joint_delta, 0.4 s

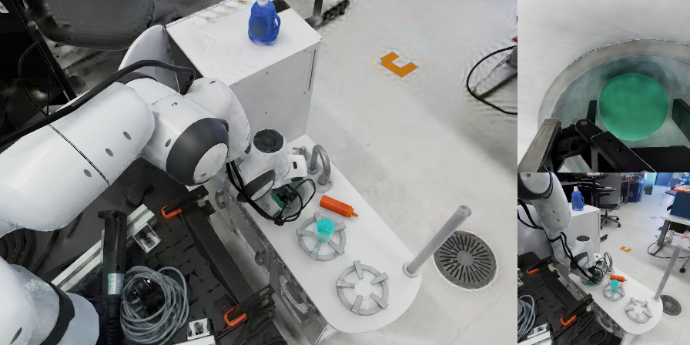R joints 19 86 -1 -82 8 175 -8, 577 180 -21, 12 4 -99, -33 94 0, 75. Camera 225 -308 1113, 27 45 -86, 86 -51 0

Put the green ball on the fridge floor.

R501518498521511501501499
